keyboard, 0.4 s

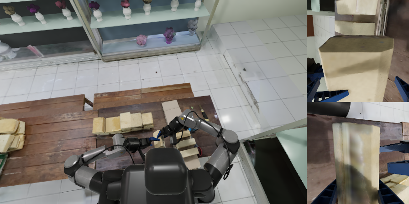R 46 1016 211, -55 76 -33, -80 -59 -3, 47. L 0 1008 173, 81 57 12, -55 81 -19, 101. Camera 1259, -1 89 45, 100 1 0

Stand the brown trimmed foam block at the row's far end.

R> x45 L> a6 r3 s1
